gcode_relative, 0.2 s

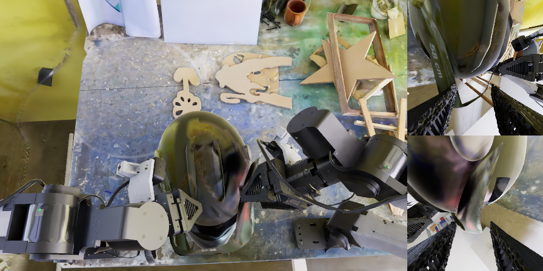R 54 -91 206, -18 69 -70, -13 -72 -68, 60. L 32 44 235, 23 -62 -75, 9 -76 65, 59. Camera -57 13 830, 37 -2 -93, -4 -100 0

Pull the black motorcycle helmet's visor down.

T1 G91 G1 X-4.7 Y0.2 Z-1.6 A-0.3 B0.2 C-0.2 S59.8
T2 G91 G1 X-1.0 Y-5.1 Z3.4 A0.0 B-0.2 C0.1 S59.6
